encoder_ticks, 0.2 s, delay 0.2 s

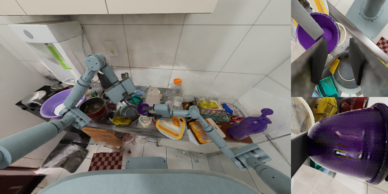R joints 137 -66 -124 -103 76 57 -128, 456 -1 167, 29 88 -37, 3 38 93, 78. L joints -154 -87 135 -105 -70 113 66, 451 87 252, -16 -39 -91, -56 79 -24, 32. Base. Camera 122 1 680, 69 0 -73, -1 -100 -1
3609,1293,632,881,2912,2692,595,78,299,1058,3583,850,1252,3329,2804,32,0,0,2048

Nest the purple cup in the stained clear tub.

3609,1293,632,881,2912,2692,595,72,339,1028,3579,844,1300,3347,2813,32,0,0,2048
